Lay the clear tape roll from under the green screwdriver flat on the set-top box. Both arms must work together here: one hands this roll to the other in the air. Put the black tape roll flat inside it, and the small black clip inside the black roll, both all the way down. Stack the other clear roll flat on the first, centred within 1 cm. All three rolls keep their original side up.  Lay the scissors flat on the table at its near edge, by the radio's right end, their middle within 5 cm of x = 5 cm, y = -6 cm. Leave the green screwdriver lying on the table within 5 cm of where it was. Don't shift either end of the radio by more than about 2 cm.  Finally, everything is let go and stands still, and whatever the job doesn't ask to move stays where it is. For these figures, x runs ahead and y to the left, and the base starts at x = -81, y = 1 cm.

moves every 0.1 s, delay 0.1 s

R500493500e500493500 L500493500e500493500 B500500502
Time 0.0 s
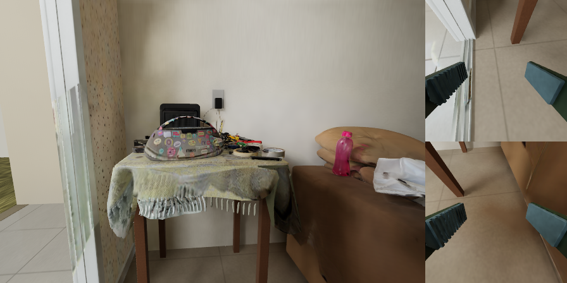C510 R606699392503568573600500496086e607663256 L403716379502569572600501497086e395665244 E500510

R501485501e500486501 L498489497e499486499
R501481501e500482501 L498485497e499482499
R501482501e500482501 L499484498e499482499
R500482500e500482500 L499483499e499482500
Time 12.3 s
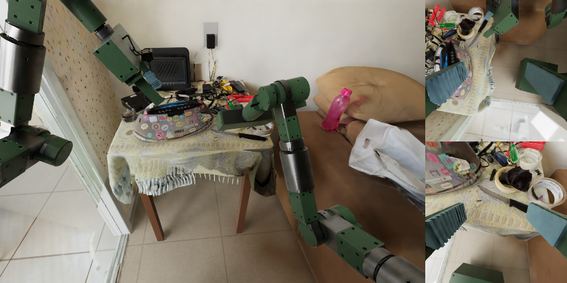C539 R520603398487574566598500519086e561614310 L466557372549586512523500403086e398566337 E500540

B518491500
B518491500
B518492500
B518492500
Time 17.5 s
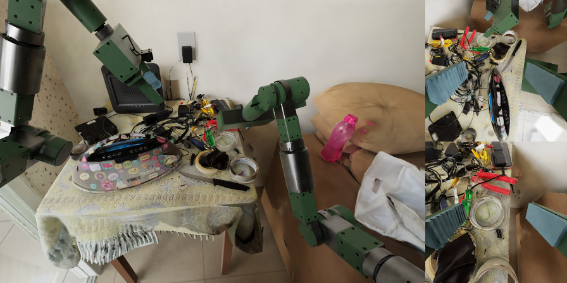C540 R515603395485574566597500522086e559615308 L462558367549586513526500403086e395566330 E500540

B517491500
B517491500
B517492500
B513494500
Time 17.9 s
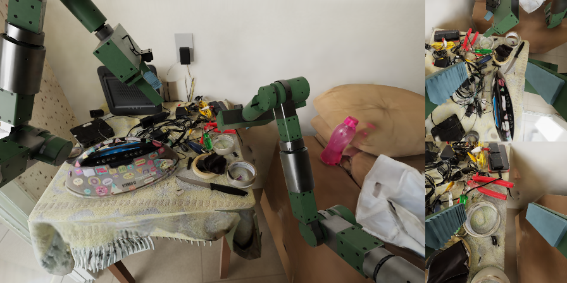C539 R523602396487574566598500520086e564614308 L469557369549586512523500403086e401565335 E500540

B509496500
B505497500
hold
hold
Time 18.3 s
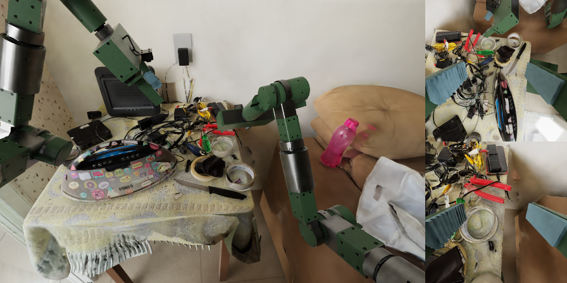C539 R521600397487574566598500520086e563611309 L468554370549586512524500403086e399562335 E500540

hold
hold
R497514503499500499460
R495527505499500499460
R496530504500500500468
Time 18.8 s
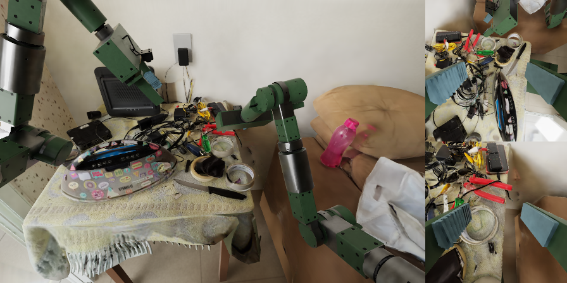C539 R520602398487574566598499520061e563612309 L468554370549586512524500403086e399562335 E500540

R498529503500500500486
R499526501500500500493
R500522500
R500516500e509507497
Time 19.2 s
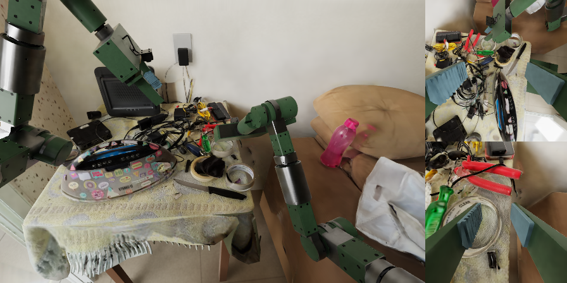C539 R519614399487574566598499521040e565618304 L468554370549586512524500403086e399562335 E500540

R500511500e509504500
R501505500500500499460
R500501500500500500460
R500500500500500500476
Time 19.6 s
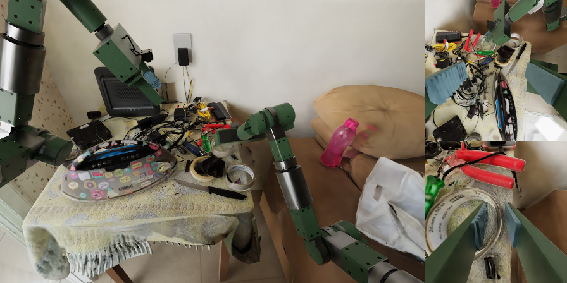C539 R519618399487574566598499520015e567620303 L468554370549586512524500403086e399562335 E500540

R500499501500500500494
R500500500500500500494
R500500500500500500494
hold
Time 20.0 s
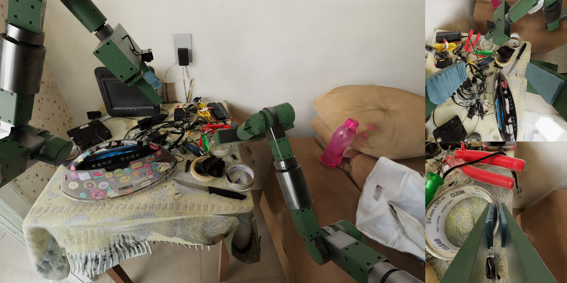C539 R519618399487574566598499520007e567620304 L468554370549586512524500403086e399562335 E500540

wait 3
R501496504
R503493507
R506489507
R508486507500498500494 Le491496499
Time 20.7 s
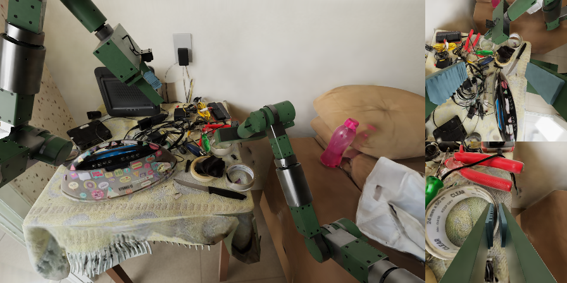C539 R520617400488575565598499520007e568618305 L468554370549586512524500403086e399562335 E500540

R505478503500489500494 Le490496499
R501471499500481501494
R502474495500478501494 L520509500500507501460
R503480492500478501494 L539519500500514502460
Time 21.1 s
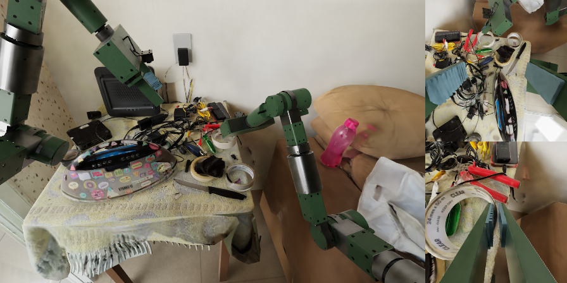C539 R521608401475575561592499539007e572615310 L469555370549587511522500402078e399562335 E500540

R504483491500479501494 L547523500500516502469
R504484490500479500494 L547523500500515502488
R504484489500479500494 L546523500500515502494
R504484489500478500494e507489509 L546522501500515502500
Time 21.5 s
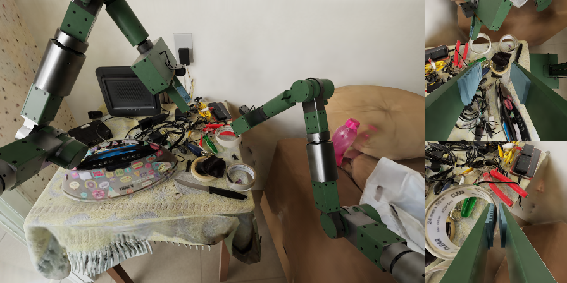C539 R522601397456575550574499567007e579611314 L487564370547588501499501400041e411562336 E500540

R504484489500478500494e505487510 L546522501500515502500e543498497
R503484489500479501494 L546522500500515502500e546496495
R504484489500479501494 L547522500500516502500
R504484489500478500494 L547522501500515502500
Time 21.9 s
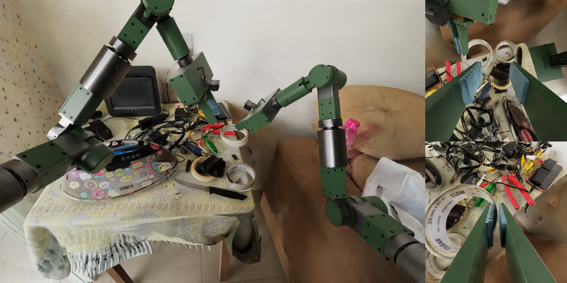C539 R524595392442575533549499587007e582605319 L507574371543590490476501403040e428561334 E500540

R502490494500488500494 L527512501500508501500
R501496499 L508502499
L499499502
L499500502
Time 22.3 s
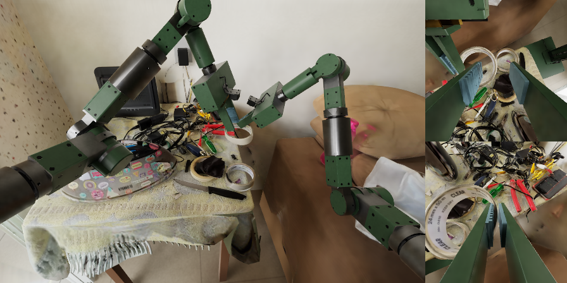C539 R525591390438575524535499594007e584601322 L517579370540590485465500406040e439559332 E500540

L499500502
L499500502
hold
hold
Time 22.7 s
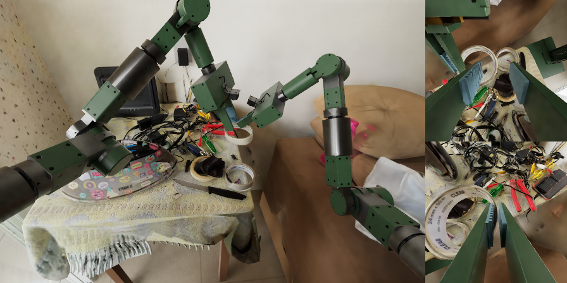C539 R524591390438575524535499594007e584601322 L516579370540590485465500406040e439559332 E500540

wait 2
L501511499
L502523498500500501500
L505526497
L507522497
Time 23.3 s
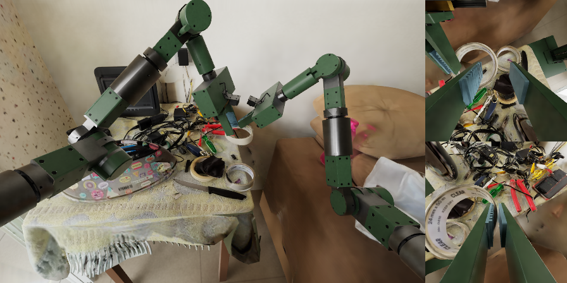C539 R524591390438575524535499594007e584601322 L517584370540591486465501406040e438563331 E500540

L506517497
L505514498
L503507499500500500460
L500502500500500500460
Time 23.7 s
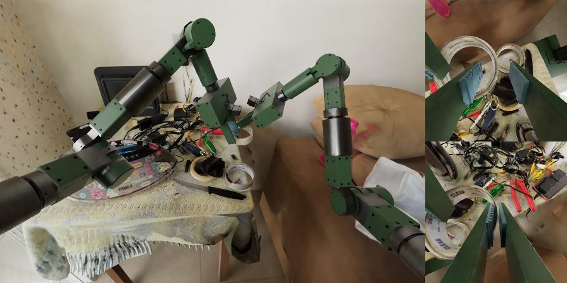C539 R524591390438575524535499594007e584601322 L519591370540591486466500406024e438567331 E500540

L500500500500500500476
L500500500500499501492
L500500500500499501492
L500500500500500500493
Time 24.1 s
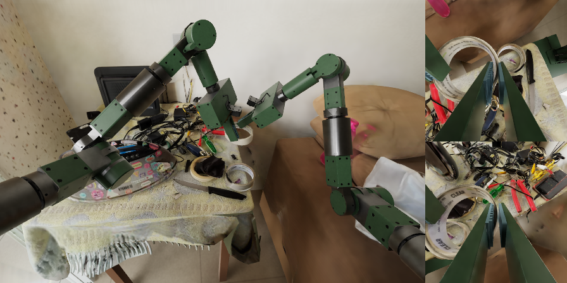C539 R524591390438575524535499594007e584601322 L519591370540591486465501406008e439568331 E500540

hold
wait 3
R500499500500500500526
R500499500500500500526
R500500500501499500515 L500500500500500500494
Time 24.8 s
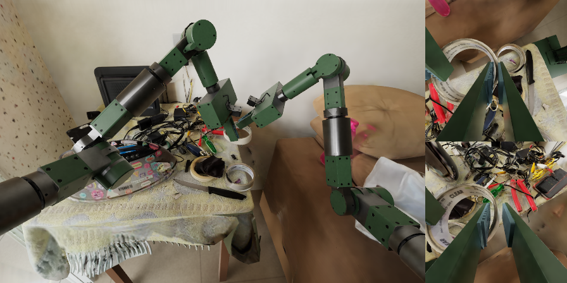C539 R524591390438575524536500593024e584601322 L519591370540591486466500406006e439568331 E500540

L500500500500500500494
L500500500500500500494
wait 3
R509489496
R518478493
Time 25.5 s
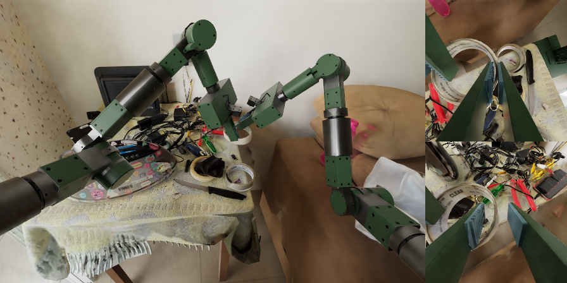C539 R525591389438575524535500594032e584600322 L519591370540591486466500406006e438567331 E500540

R521476495499502499500 L483498515500496500494
R520478498499503499500 L467497531500491500494
R514486503498512497500 L460498538500488500494
R508495506497520495500 L461497537500489500494
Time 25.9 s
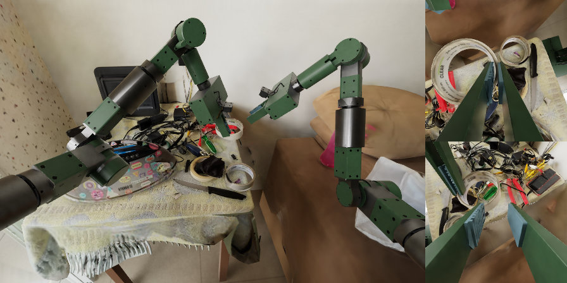C539 R533582388440576526540501591032e587596324 L511591377540591489473500404006e434567332 E500540

R504499507497521495500 L458497534500489500494
R504499508497521495500 L456497532500488500494
R502501507497522495500 L453499527500490500494
R500501507497522494500 L451500522500492500494e478507501
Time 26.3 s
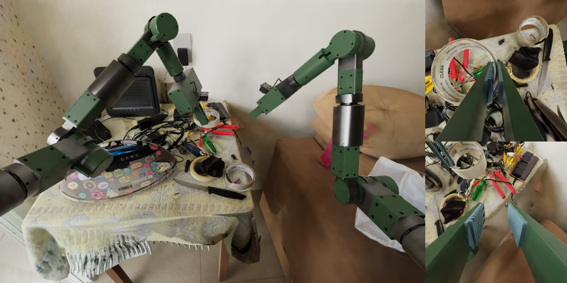C539 R536582391456581538567501574032e584594325 L493590391542591495489500401006e423565334 E500540

R483512505497514496506 L448501515500494500494e478512500
R466523503498507498506 L448502510500496500494
R458529501498504499500 L446503507500496500494
R457529499498503499500 L446504504500496500494
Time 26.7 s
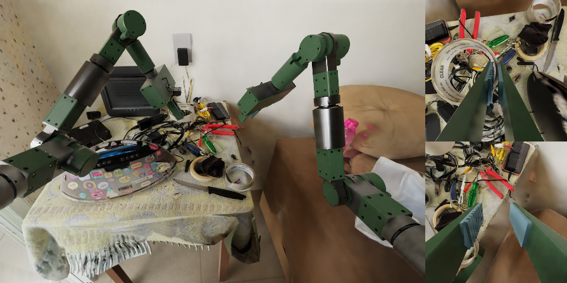C539 R527587393468585543580500560038e576595324 L472590397542591500498500400006e412569335 E500540

R457529499498504499500 L446504502500497500494
R457528499499504499500e467508485 L446504502500497500494
R457528498499503498500e467506484 L446504502499496500494
R456529498498503499500 L446504502499496500494
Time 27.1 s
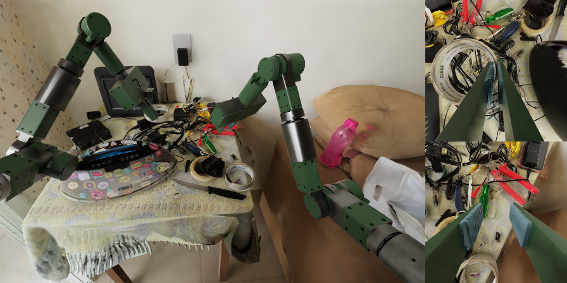C539 R507601393473586543584499555038e564598318 L446591399542591501503500400006e396573333 E500540

R474516499 L446503502500497500494
R492504499 L446503502500497500494
L446504502500496500494
L446504502500496500494
